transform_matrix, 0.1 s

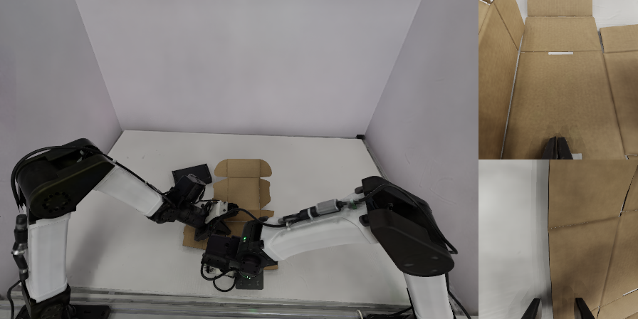R 140 -25 18, 37 -1 -93, 93 1 37, 25. L 251 40 15, 3 -77 -64, -100 -3 -1, 0. Camera -172 1 675, 75 1 -66, 2 -100 1
right matrix: -0.007 0.930 0.369 0.140 1.000 0.012 -0.011 -0.025 -0.015 0.369 -0.930 0.018; gripper: 0.025
left matrix: 0.016 -0.999 0.028 0.251 -0.642 -0.032 -0.766 0.040 0.767 -0.006 -0.642 0.015; gripper: 0.000

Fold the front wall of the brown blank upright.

right matrix: -0.012 0.931 0.366 0.151 1.000 0.016 -0.009 -0.025 -0.015 0.365 -0.931 0.019
left matrix: 0.030 -0.999 0.027 0.250 -0.656 -0.040 -0.753 0.042 0.754 0.005 -0.657 0.013
